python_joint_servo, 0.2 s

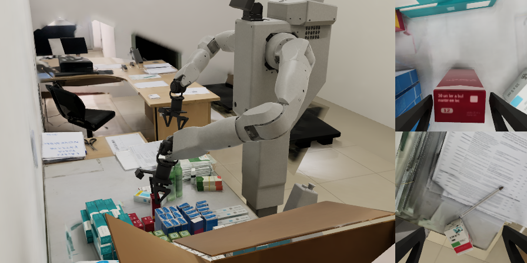R joints -3 -82 36 128 -99 -54 -35, 359 -324 181, 16 7 -98, 42 -91 0, 89. L joints 62 50 -92 -92 118 34 -48, 600 222 94, 29 0 -96, -9 -100 -3, 67. Camera 960 1702 925, -32 -88 -34, -94 34 0
right.servo_j([-0.061, -1.430, 0.629, 2.237, -1.731, -0.939, -0.619])
right.gripper.move(0.089)
left.servo_j([1.077, 0.868, -1.614, -1.602, 2.060, 0.591, -0.837])
left.gripper.move(0.067)

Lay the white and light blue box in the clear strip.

left.servo_j([1.102, 0.888, -1.607, -1.649, 2.093, 0.627, -0.874])
left.gripper.move(0.068)
